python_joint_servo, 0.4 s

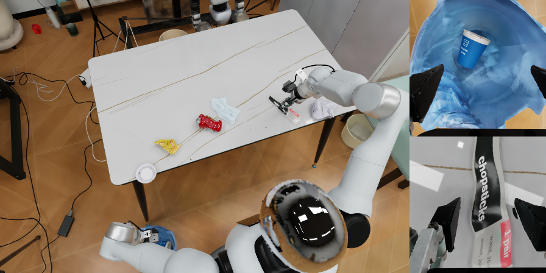R joints -107 -56 26 79 125 -25 -24, 591 -417 794, 31 11 -94, 32 -95 0, 59. L joints 9 -50 108 -47 -32 -22 18, 281 394 300, -8 -25 -96, -99 17 4, 92. Camera -30 214 1936, 45 -16 -88, -34 -94 0
right.servo_j([-1.871, -0.980, 0.459, 1.375, 2.189, -0.441, -0.427])
right.gripper.move(0.059)
left.servo_j([0.160, -0.867, 1.891, -0.820, -0.554, -0.388, 0.321])
left.gripper.move(0.092)

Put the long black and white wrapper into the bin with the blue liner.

right.servo_j([-1.898, -0.985, 0.456, 1.360, 2.188, -0.430, -0.435])
